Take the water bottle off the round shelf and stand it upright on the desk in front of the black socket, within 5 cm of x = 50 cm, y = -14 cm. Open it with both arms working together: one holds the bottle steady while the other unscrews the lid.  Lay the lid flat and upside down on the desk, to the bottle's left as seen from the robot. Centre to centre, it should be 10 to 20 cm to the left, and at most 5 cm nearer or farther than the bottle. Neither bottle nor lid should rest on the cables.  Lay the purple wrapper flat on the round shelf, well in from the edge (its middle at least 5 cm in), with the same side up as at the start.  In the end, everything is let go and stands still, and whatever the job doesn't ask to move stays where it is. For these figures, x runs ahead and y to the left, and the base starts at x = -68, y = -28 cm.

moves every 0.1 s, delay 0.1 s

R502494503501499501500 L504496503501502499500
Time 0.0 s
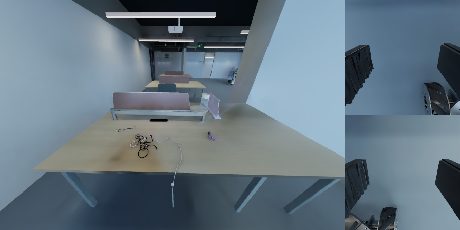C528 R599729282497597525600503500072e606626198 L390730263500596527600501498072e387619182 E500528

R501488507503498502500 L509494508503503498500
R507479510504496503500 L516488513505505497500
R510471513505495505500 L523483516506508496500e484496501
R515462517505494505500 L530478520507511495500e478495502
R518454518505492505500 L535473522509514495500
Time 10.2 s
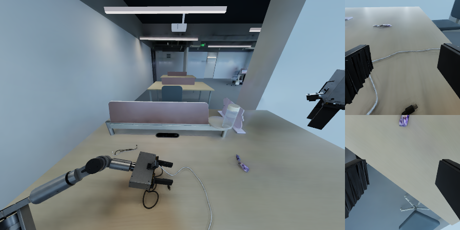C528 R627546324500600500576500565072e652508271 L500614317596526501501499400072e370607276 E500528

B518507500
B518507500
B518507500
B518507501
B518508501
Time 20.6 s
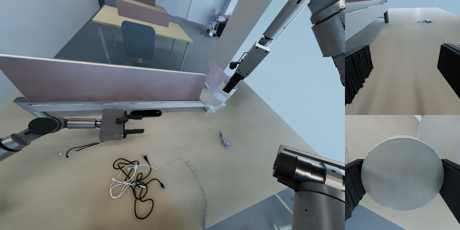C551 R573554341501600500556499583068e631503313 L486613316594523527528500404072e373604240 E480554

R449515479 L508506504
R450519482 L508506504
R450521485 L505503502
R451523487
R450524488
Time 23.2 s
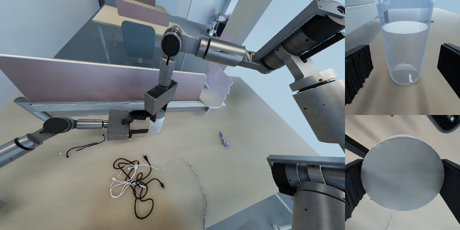C551 R503597321500600500556500583068e573512320 L492616318594522527528501404072e378606242 E480554

L519503504
L518503504
L516503504
L515503504
L516503504
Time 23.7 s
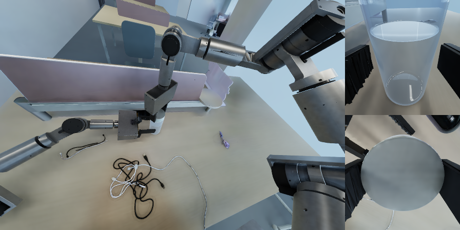C551 R503597321500600500556500583068e573512320 L500618321594522527528500404072e385606245 E480554

L514503503
L513502503
L507501502500500499493
L502500500500500499493
L500500500500500500485
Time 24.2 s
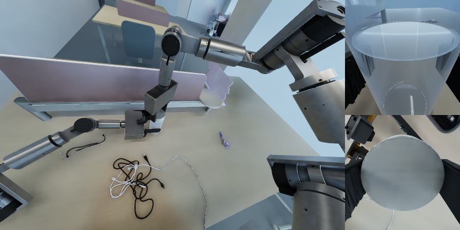C551 R503597321500600500556500583068e573512320 L506619322594521527528500404068e390606247 E480554

L500500500500500500493
L500500500500500500488
L500500500500500500493
L500500500500500500493
L500500500500500500493
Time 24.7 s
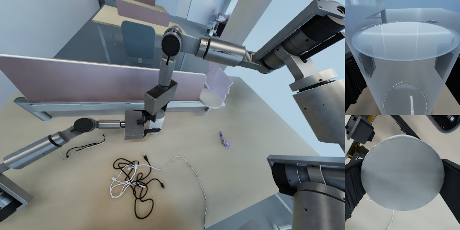C551 R503597321500600500556500583068e573513320 L506619322594521527528500404066e390606247 E480554

hold
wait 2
R500500500500492499500
R500500500499484499500
R500500500499471500500
R500500500500460501500
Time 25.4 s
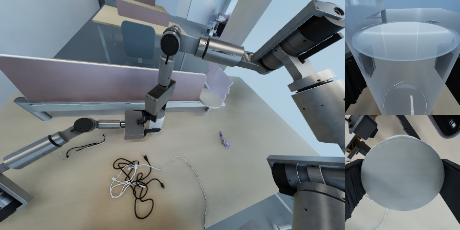C551 R503597321501600500533500594068e573514321 L506619322594521527528500404066e390606247 E480554

R500500499500454500500
R500500499500452500500
R499499500500452500500
R500498500500451500500
R500498500499451500500
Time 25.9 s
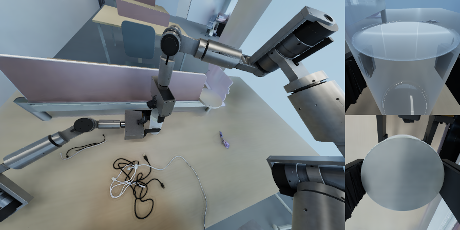C551 R503597321501600500451500587068e573516322 L506619322594521527528500404066e390606247 E480554

R500498500499452500500
R499498499500452501500
R500498500500451501500
R500498500500456500500
R500498500500460500500
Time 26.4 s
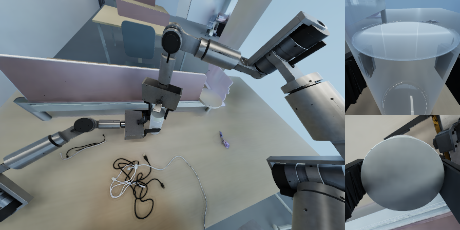C551 R503595321500600500401500511068e573518323 L506619322594521527528500404066e391606247 E480554

R500499500500472500500
R500500500500484500500
R500497500500492500500
R500494500
R500491500
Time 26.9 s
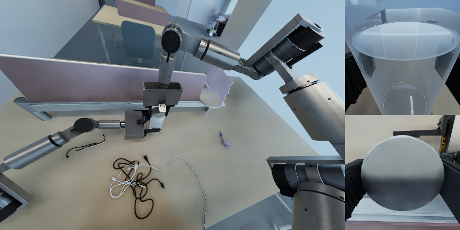C551 R503595321500600500404500472068e573519323 L506619322594521527527501404066e391606247 E480554

R499488500
R499487500
R500487500
R500490500
R499492500
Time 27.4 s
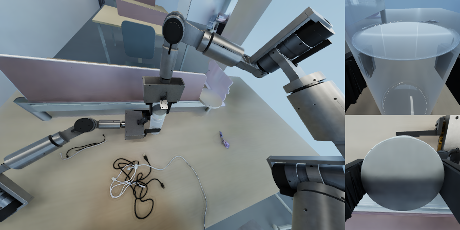C551 R504589321501600500404501473068e573517322 L506619322594521527527500404066e391606247 E480554

R499496500
hold
hold
hold
R500493500 L500500500500500500514
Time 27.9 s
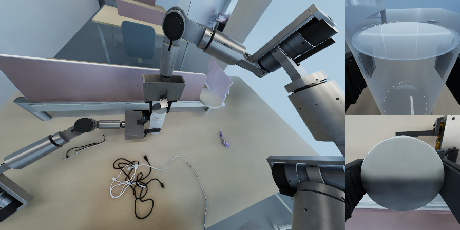C551 R504588321501600500404501473068e573516322 L506619322594521527527500404066e391606247 E480554

R500486500 L500500500500500500507
R497483498499500503500
R494481497498500505500
R491486496497500510500 L493499498
R488492494496500516500 L486497496
